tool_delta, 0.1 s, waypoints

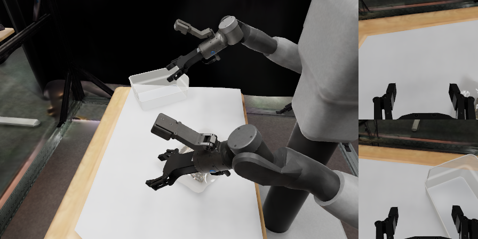R -37 496 819, -82 58 -5, -7 0 100, 72. L -59 518 397, -74 61 29, 32 -6 95, 72. Camera 680, 0 66 75, 100 0 0

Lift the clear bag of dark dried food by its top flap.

L480512502499499500500
